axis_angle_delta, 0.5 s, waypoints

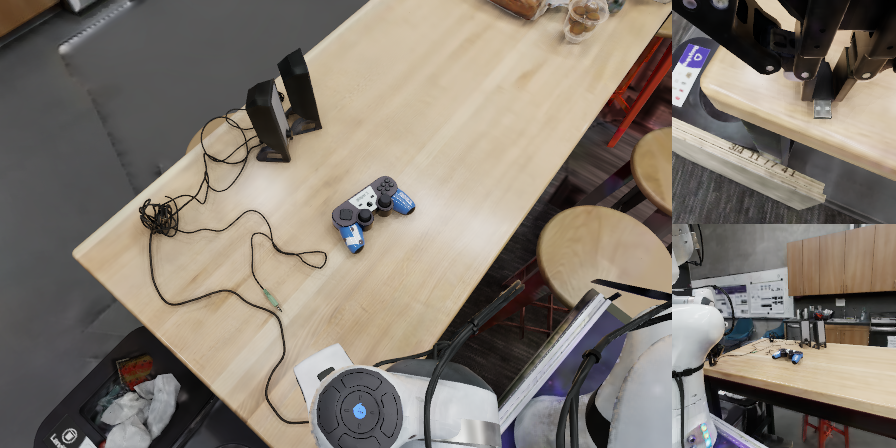R 249 248 13, 0 0 -100, 49 -87 0, 15. Camera 241 283 745, 32 -32 -89, -70 -72 1

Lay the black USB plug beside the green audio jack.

position: 0.2 0.0 0.1; rotation: -0.54 0.06 -0.84 0.4; gripper: 0.0
